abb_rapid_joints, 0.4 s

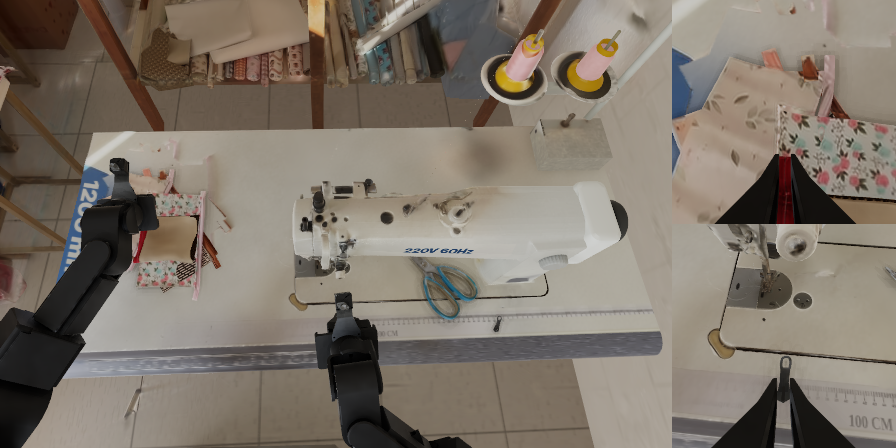R joints -36 44 41 -122 -38 -44 78, 568 -233 56, 68 8 -73, 12 -99 0, 10. L joints 66 -14 -54 55 47 35 -66, 809 171 30, 57 6 -82, 8 -100 -1, 9. Torso joints 160. Base. Camera 425 -200 827, 40 -3 -92, -2 -100 3
T_ROB_R: MoveAbsJ [-36.1,44.1,40.6,-121.6,-38.1,-44.0,77.8], vmax, fine, tool0;
T_ROB_R: g_MoveTo 9.5;
T_ROB_L: MoveAbsJ [65.9,-13.8,-53.8,54.6,46.6,34.6,-65.8], vmax, fine, tool0;
T_ROB_L: g_MoveTo 8.5;
Set_torso [160.0];
Set_base [0.0,0.0,0.0];

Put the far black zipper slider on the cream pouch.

T_ROB_R: MoveAbsJ [-36.3,43.9,40.9,-121.6,-37.4,-44.1,78.1], vmax, fine, tool0;
T_ROB_R: g_MoveTo 0.0;
T_ROB_L: g_MoveTo 48.2;
